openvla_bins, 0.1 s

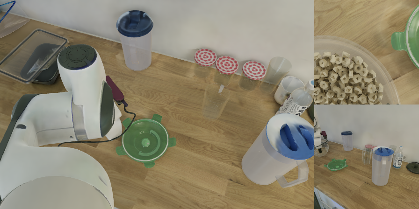R -180 51 763, -10 43 90, 62 73 -28, 5. Camera 806, 0 -54 -84

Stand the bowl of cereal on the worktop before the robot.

147 137 123 128 128 128 0
